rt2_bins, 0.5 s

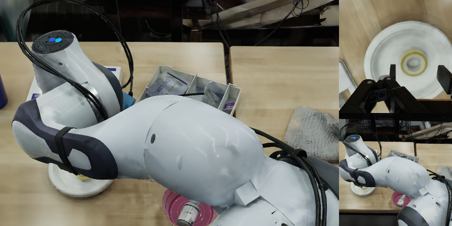R 583 180 62, 0 0 -100, -71 71 0, 62. Camera -16 208 900, 60 -23 -77, -37 -93 -1

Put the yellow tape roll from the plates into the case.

0 128 128 128 128 128 128 78
